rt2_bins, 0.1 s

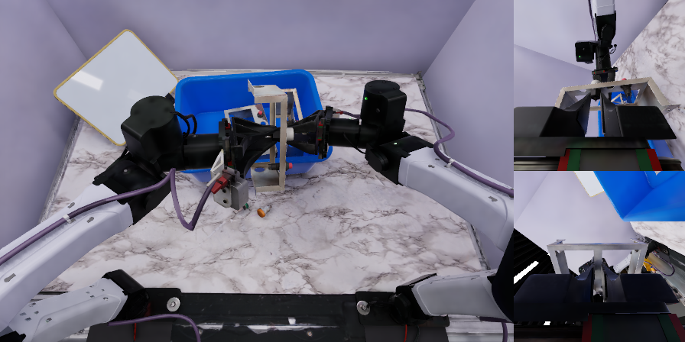R 305 -22 253, 22 95 -22, -60 -4 -80, 15. L 258 9 307, 12 -99 -4, -46 -1 -89, 20. Camera -24 32 715, 47 0 -89, 1 -100 1

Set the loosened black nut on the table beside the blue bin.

0 128 128 128 128 127 129 255 128 128 128 125 152 129 255
